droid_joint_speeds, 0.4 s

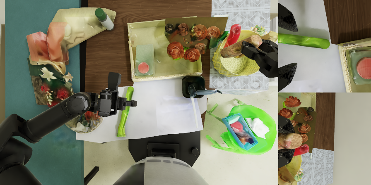R joints -1 -73 -2 -124 -105 45 -32, 484 -298 337, 68 21 -71, 17 -98 -13, 31. L joints -43 63 -74 -117 130 37 61, 270 186 110, 2 -12 -99, -12 -99 12, 75. Camera 303 -6 934, 2 15 -99, 0 -99 -15

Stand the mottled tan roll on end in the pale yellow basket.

[0.00, 0.00, 0.00, 0.00, 0.00, 0.00, 0.00, 0.74, -0.02, -0.02, -0.05, 0.00, -0.04, 0.09, 0.08, 0.17]
